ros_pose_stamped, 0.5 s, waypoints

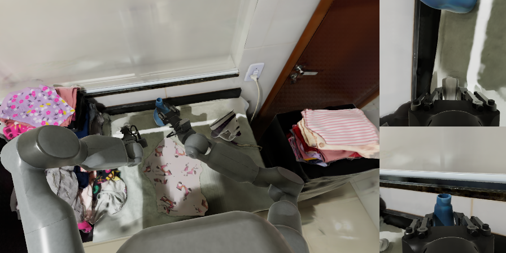R 681 10 157, 88 43 -20, 44 -90 0, 41. L 641 200 46, 78 17 -60, -59 -13 -80, 30. Camera 104 -32 958, 47 -9 -88, -18 -98 0
right_pose: {position: {x: 0.6806, y: 0.0104, z: 0.1568}, orientation: {x: -0.756, y: -0.174, z: -0.615, w: 0.142}}
right_gripper: {position: 0.0408}
left_pose: {position: {x: 0.6410, y: 0.2002, z: 0.0462}, orientation: {x: -0.696, y: 0.561, z: -0.280, w: 0.348}}
left_gripper: {position: 0.0304}

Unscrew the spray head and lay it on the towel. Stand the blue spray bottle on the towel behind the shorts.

right_pose: {position: {x: 0.6811, y: 0.0106, z: 0.1544}, orientation: {x: -0.758, y: -0.175, z: -0.612, w: 0.143}}
right_gripper: {position: 0.0152}
left_pose: {position: {x: 0.6416, y: 0.1967, z: 0.0423}, orientation: {x: -0.698, y: 0.563, z: -0.278, w: 0.344}}
left_gripper: {position: 0.0094}
